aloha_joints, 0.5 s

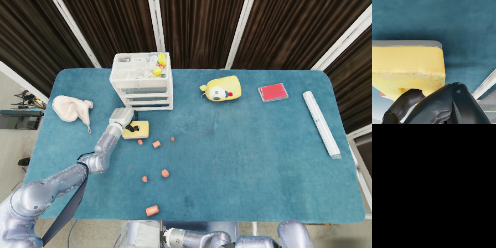R joints 39 -124 13 -79 -117 14 -32, 99 124 -17, -51 10 -86, 3 99 10, 2, tips -19 101 98, -42 111 127, -38 81 81, -50 80 68, -57 81 48. L joints -64 -95 -2 -49 24 26 16, 549 215 26, 0 -57 -82, 100 5 -4, 13, tips 12 95 109, 35 112 138, 32 78 86, 43 79 71, 57 78 60. Camera 240 -15 858, 36 1 -93, 3 -100 0
[-1.114, -1.652, -0.038, -0.861, 0.417, 0.449, 0.279, 0.14, 0.012, 0.095, 0.109, 0.035, 0.112, 0.138, 0.032, 0.078, 0.086, 0.043, 0.079, 0.071, 0.057, 0.078, 0.060, 0.683, -2.160, 0.229, -1.380, -2.043, 0.244, -0.562, 0.02, -0.019, 0.101, 0.098, -0.042, 0.111, 0.127, -0.038, 0.081, 0.081, -0.050, 0.080, 0.068, -0.057, 0.081, 0.048]

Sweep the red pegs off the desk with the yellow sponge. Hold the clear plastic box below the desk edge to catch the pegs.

[-1.106, -1.668, -0.041, -0.850, 0.426, 0.458, 0.274, 0.00, 0.012, 0.095, 0.109, 0.035, 0.112, 0.138, 0.032, 0.078, 0.086, 0.043, 0.079, 0.071, 0.057, 0.078, 0.060, 0.702, -2.181, 0.240, -1.354, -2.038, 0.243, -0.556, 0.00, -0.019, 0.101, 0.098, -0.042, 0.111, 0.127, -0.038, 0.081, 0.081, -0.050, 0.080, 0.068, -0.057, 0.081, 0.048]
